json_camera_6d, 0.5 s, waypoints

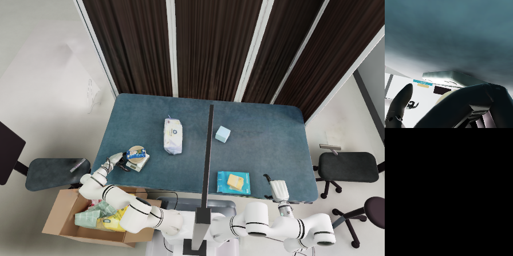R 396 315 1251, -61 7 79, -7 -100 3, 101, tips -37 70 136, -50 155 140, -42 81 86, -56 78 70, -70 82 52. L -397 227 1448, 83 29 47, -13 -72 69, 99, tips 18 68 139, 32 154 146, 30 83 81, 46 89 70, 65 85 63. Camera 1376, 2 -53 -85
{"right": {"position": [0.396, 0.315, 1.251], "rotation": [-0.789, 0.038, -0.613, -0.074, -0.997, 0.033], "gripper": 0.101, "thumb": [-0.037, 0.070, 0.136], "index": [-0.050, 0.155, 0.140], "middle": [-0.042, 0.081, 0.086], "ring": [-0.056, 0.078, 0.070], "little": [-0.070, 0.082, 0.052]}, "left": {"position": [-0.397, 0.227, 1.448], "rotation": [-0.536, 0.633, 0.558, -0.131, -0.716, 0.686], "gripper": 0.099, "thumb": [0.018, 0.068, 0.139], "index": [0.032, 0.154, 0.146], "middle": [0.030, 0.083, 0.081], "ring": [0.046, 0.089, 0.070], "little": [0.065, 0.085, 0.063]}}

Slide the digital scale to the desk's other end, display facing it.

{"right": {"position": [0.396, 0.315, 1.251], "rotation": [-0.789, 0.038, -0.613, -0.074, -0.997, 0.033], "gripper": 0.101, "thumb": [-0.037, 0.070, 0.136], "index": [-0.050, 0.155, 0.140], "middle": [-0.042, 0.081, 0.086], "ring": [-0.056, 0.078, 0.070], "little": [-0.070, 0.082, 0.052]}, "left": {"position": [-0.364, 0.254, 1.432], "rotation": [-0.552, 0.546, 0.630, 0.028, -0.743, 0.669], "gripper": 0.099, "thumb": [0.018, 0.068, 0.139], "index": [0.032, 0.154, 0.146], "middle": [0.030, 0.083, 0.081], "ring": [0.046, 0.089, 0.070], "little": [0.065, 0.085, 0.063]}}
